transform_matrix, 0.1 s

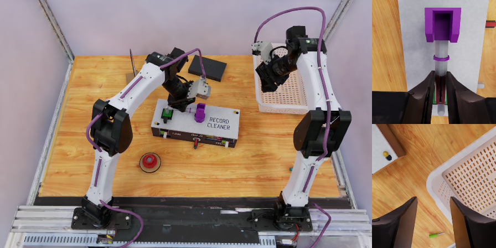R 440 -270 205, 32 39 -86, 78 -62 1, 44. L 377 29 141, -9 -52 -85, -99 16 0, 16. Camera -171 17 974, 50 1 -87, 1 -100 0
right matrix: 0.535 0.783 0.317 0.440 0.678 -0.622 0.392 -0.270 0.504 0.005 -0.864 0.205; gripper: 0.044
left matrix: -0.139 -0.987 -0.085 0.377 -0.841 0.163 -0.516 0.029 0.522 0.000 -0.853 0.141; gripper: 0.016

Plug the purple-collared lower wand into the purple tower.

right gripper: 0.045
left matrix: -0.137 -0.986 -0.091 0.376 -0.842 0.164 -0.514 0.030 0.522 0.006 -0.853 0.141; gripper: 0.000
